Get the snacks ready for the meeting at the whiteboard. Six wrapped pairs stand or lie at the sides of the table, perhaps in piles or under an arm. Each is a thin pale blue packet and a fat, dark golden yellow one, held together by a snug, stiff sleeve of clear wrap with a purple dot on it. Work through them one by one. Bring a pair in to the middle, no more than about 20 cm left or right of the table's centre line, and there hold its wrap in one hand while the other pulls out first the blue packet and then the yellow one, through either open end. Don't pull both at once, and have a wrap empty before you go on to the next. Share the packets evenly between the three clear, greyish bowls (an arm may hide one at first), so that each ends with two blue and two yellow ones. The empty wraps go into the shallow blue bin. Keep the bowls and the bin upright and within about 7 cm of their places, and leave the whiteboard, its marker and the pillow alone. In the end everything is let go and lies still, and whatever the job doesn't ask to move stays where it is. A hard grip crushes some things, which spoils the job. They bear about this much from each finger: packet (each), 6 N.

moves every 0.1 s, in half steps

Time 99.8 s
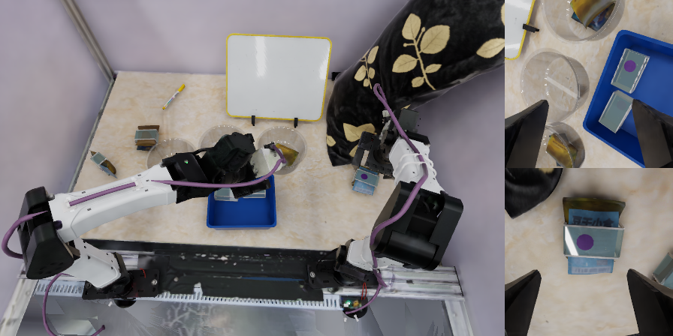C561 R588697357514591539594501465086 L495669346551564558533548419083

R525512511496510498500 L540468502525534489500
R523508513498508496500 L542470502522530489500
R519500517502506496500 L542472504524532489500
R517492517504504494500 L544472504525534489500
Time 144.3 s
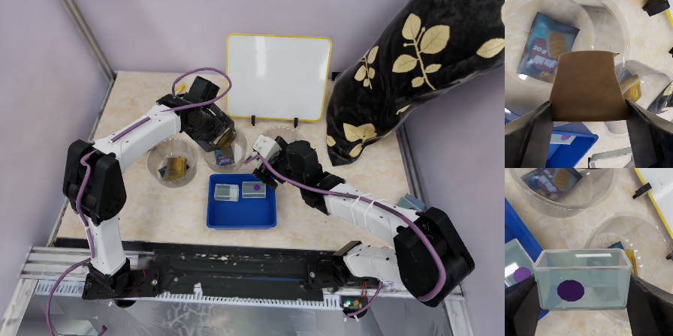C561 R509689360441547566555464575074 L476689381519588544568456559067

R485504483462546502490 L468560506491500522500
R481506479460548502490 L474556505493500516500
R481516475458550500490 L478534505495498512500
R485522471456552496490 L480520503496498508500
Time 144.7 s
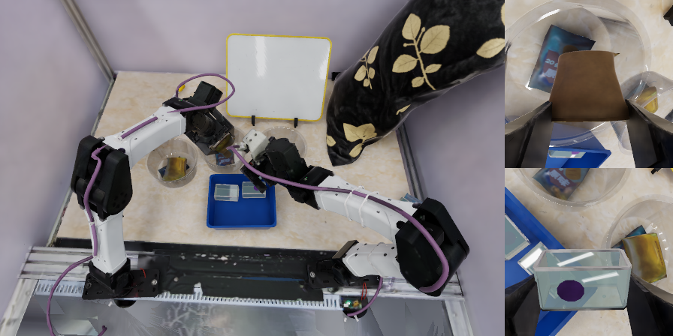C561 R504689355453561564568479570074 L475697382514590542571462559068

R483522469456554496490 L480514499496498508500
R480518467458554496490 L480514499496498508500
R480518463460554496490 L480516497496496508500
R480518457460554494490 L480516497494496508500
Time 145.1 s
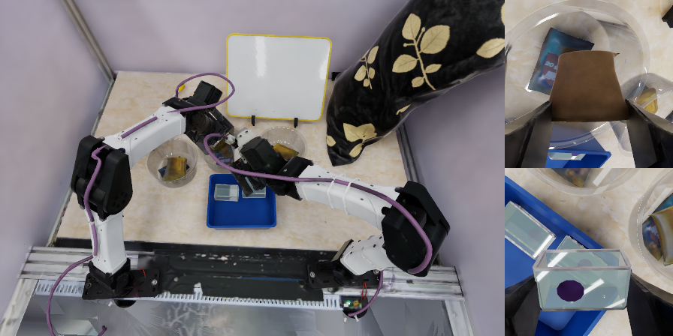C561 R498691349465575557581492559074 L474697382513590542571462559068

R480520455460554492490 L482514495494496506500
R480518451460554492490 L486512493494498506500
R484518449461556490490 L492508490494500504500
R485518447461556488490 L496506490
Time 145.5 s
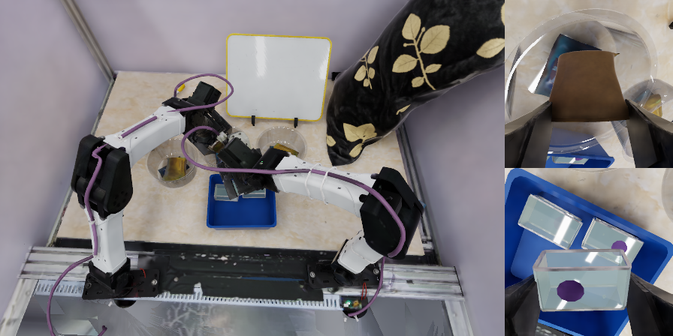C561 R492693342476584548590501544074 L472698383510590542571464560068

R489520444463554486490 L500504494
R491522444463554484490
R497524446467550484490
R500526448469546483490 L502496500
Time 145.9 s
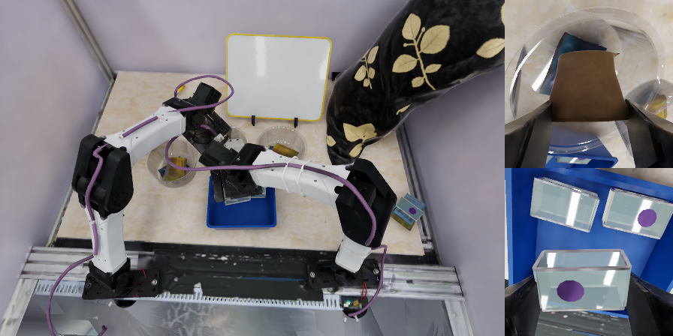C561 R486695335489593535598504521074 L472699382509591540572466561068

R504534454473538483490 L502496502
R506542460477534483490 L504494502
R507546470485524485490 L504496502
R507548476491516488490 L504494502
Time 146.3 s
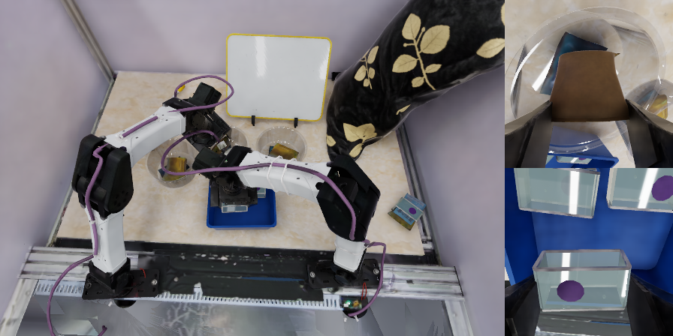C561 R485700330497596527600501508074 L472699381509591540572466561068

R499534472496508490490 L504494502
R494528466498506492490 L504496502
R496526468498504490490 L504496502
R499528470498504490490 L504496502
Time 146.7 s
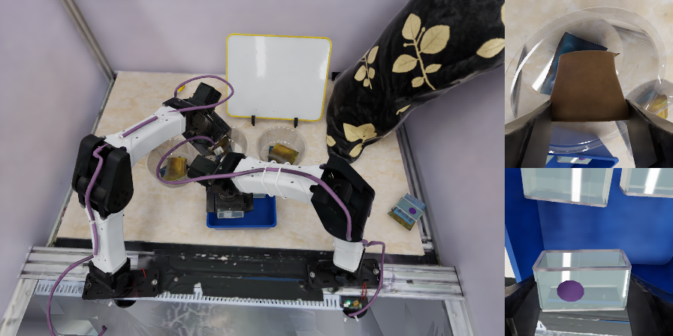C561 R482702327496597526600502506074 L472699381509591540572466561068

R503530478500504490490 L504496502
R503530482500506490490 L502496502
R503530482499504488490 L502496502
R507534486499504488490
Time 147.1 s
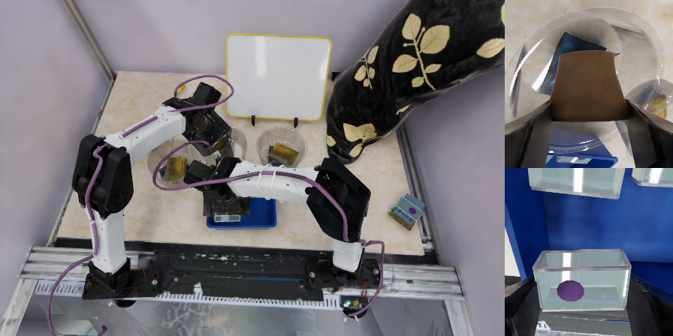C561 R480704324496597525600503505074 L472699382509591540572466561068

R512536491499504488490
R512532495502504490490
R514528497502504490490
R518526495499502488490
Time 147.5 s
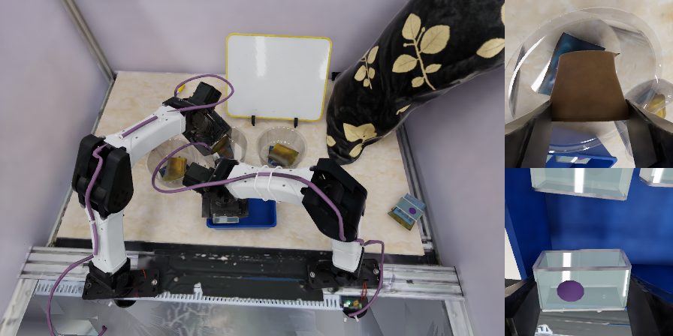C561 R479706324496597525600503505074 L472698382510591540572466560068

R520522495499502486490
R522522493499502486490
R522520493499502488490
R522518495499502488490
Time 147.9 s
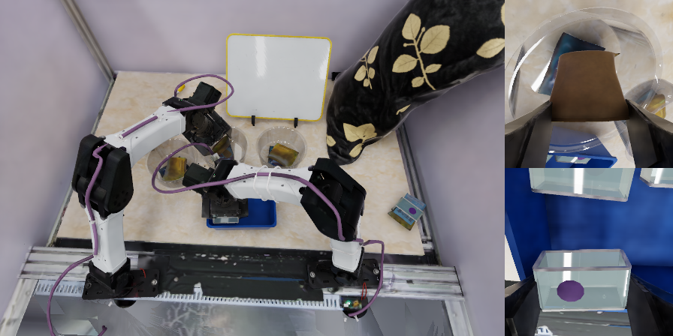C561 R479707324496597525600502504074 L472698382510591540572466560068

R520518495499502488490
R518514495502502490490
R516508497502502492490
R512502499502500494490
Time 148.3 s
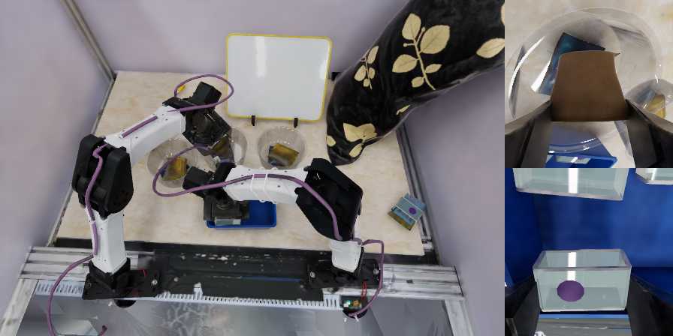C561 R480709323500597525600499504074 L472698382510591540572466560068

R506496502
R504496502
R500496502
R498496502
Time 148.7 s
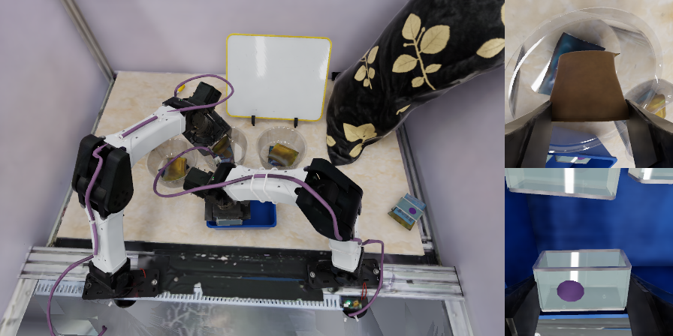C561 R482709323502597525600497504074 L472698382510591540572466560068

R496496502
R496496502
R496496502
R496496502
R496496502
R496496502
R496496502
R496496502
R496496502
R496496502
R496496502
R496496502500500502514 L500500500500500500520
R498498500500500500510 L500500500500500500520
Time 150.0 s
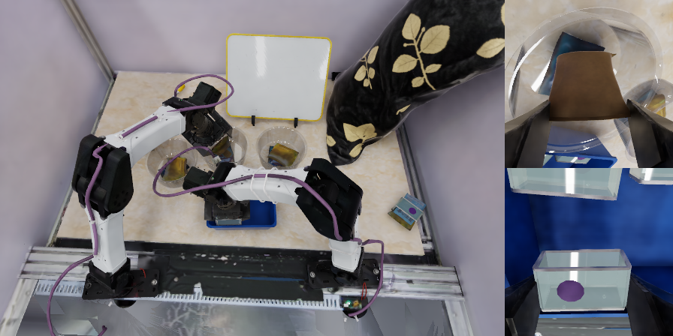C561 R481709323501597525600498504074 L472698382510591540572466560072

R500488500500500500509 L500492498500500500515
R502478498 L500484496
R506460494 L498468492
R506442492 L495454486
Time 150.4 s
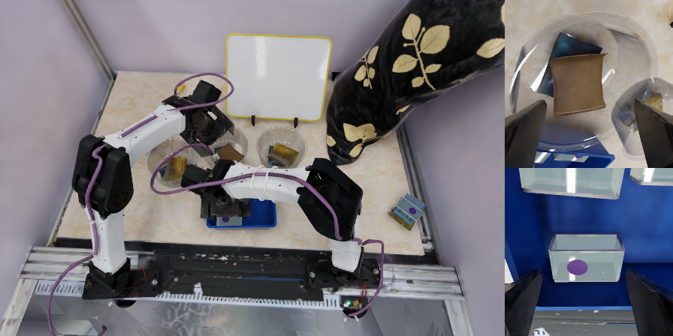C561 R480706324501597525600498504084 L472697382510591540572465560087

R508430496504494500500 L479440487498504502500
R510422498508486502500 L461428488498508506500
R512432503512478501500 L436438497498516510500
R512444507516470499500 L412452506497522512500
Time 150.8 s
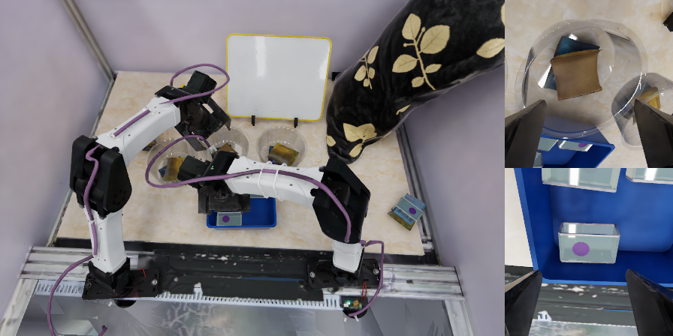C561 R480696325498596528600500508084 L468690383509591539575468558087

R511458512518466499500 L402470511495526514500
R507468516520464497500 L400484511493530516500
R503470518522462499500 L408496510493532518500
R499472520524462499500 L412512508491534518500
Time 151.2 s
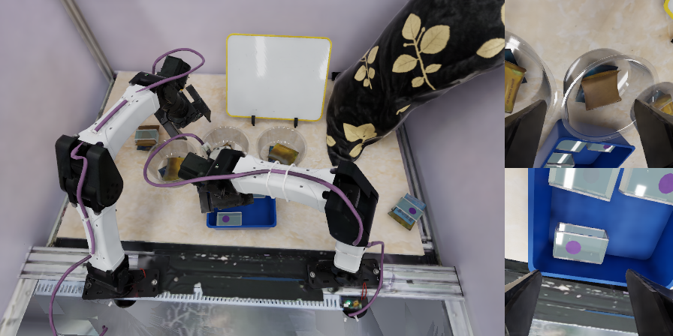C561 R481691327495594535597497523084 L452685388507592539582472550087

R495474522524462501500 L412528508487536519500
R495478522526462501500 L410538508485536519500
R495482522524464501500 L410536510485536519500
R497490516520472501500 L436526501489528515500
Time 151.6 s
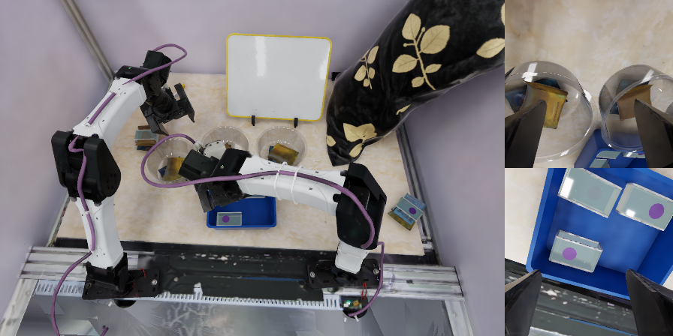C561 R481687330488590542592495538084 L438688393504593535590481539087

R495488518520472501500 L438522503491528514500
R493488518520470501500 L436522503489530515500
R493484520522468501500 L423524514489532515500
R493486516520474501500 L432526509489524513500
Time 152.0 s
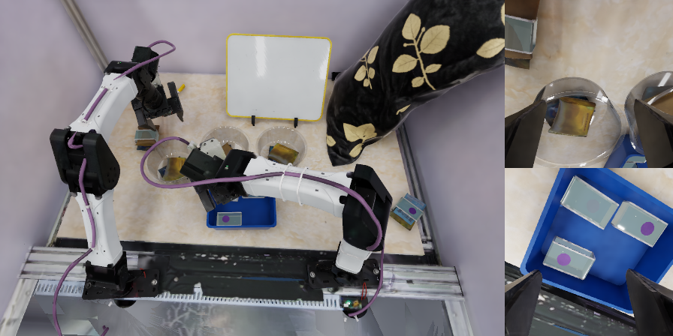C561 R481686332484587546588491547084 L430688396503594534595487529087

R491486516520472503500 L428530503487524513500
R491484518522472501500 L428530501487528513500
R491484518522468501500 L422526510489532515500
R489484517520474503500 L434526505490524510500
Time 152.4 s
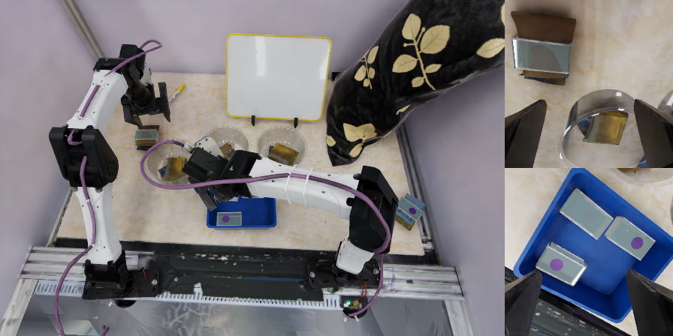C561 R480683334478584550580486558084 L416691400500595532598494518087

R487480521522468503500 L432534501488524511500
R485476525526464503500 L432538499486526511500
R487480523524468503500 L446534503488524509500
R485474525528464503500 L456542500488520507500
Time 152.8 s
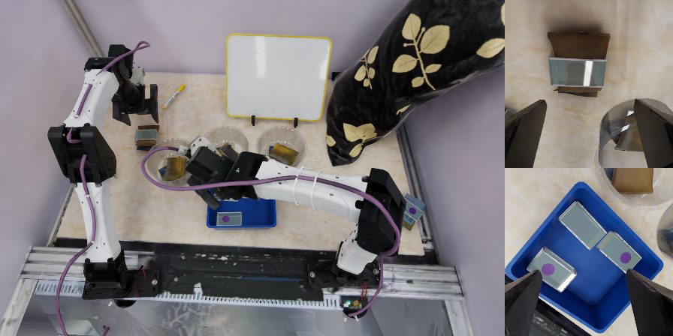C561 R480680336471580553572481567084 L407694402498595530600499509087

R483470529530460503500 L468548492488516505500
R482466533534454502500 L486538491490512502500
R480464533534450504500 L494528492492508500500
R476462533534448504500 L498526492492504500500
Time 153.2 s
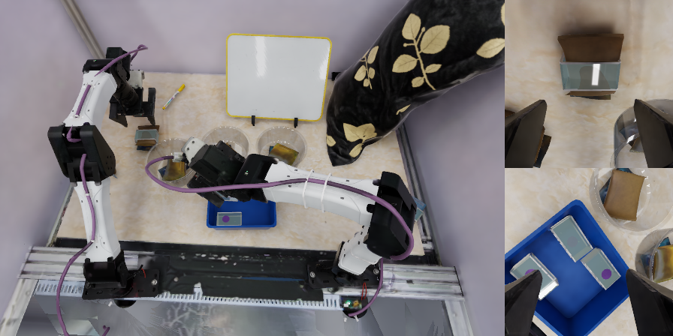C561 R479676340461573557555469578084 L403697402497596528600502503087

R474462533534446504500 L500526492494502498500
R471464531536444504500 L500524492494500498500
R469464527536444504500 L500522494
R469464527538444506500 L500518494
